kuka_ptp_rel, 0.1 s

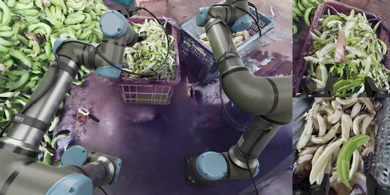R joints -85 -111 -71 -73 74 39, 726 -444 335, 29 -28 -91, -59 -80 6, 59. L joints -103 -75 -102 -55 91 -26, 486 64 450, 62 -13 -77, 14 -95 27, 50. Camera -120 -5 1027, 48 0 -88, 4 -100 2

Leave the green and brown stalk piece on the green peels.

END
